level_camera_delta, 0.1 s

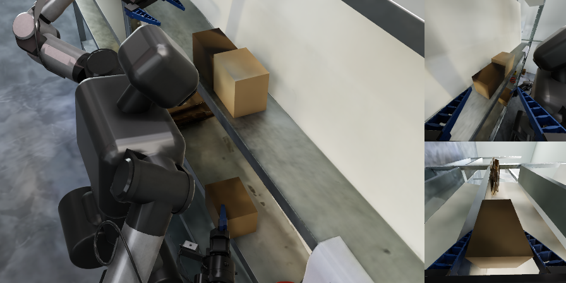R 32 1121 927, 5 1 100, -1 -100 1, 97. L -117 615 1217, 79 26 -55, -57 0 -82, 100. Camera 1163, 0 66 75, 100 0 0

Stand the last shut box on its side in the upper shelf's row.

R500499501500501501490 L500500500500500500501
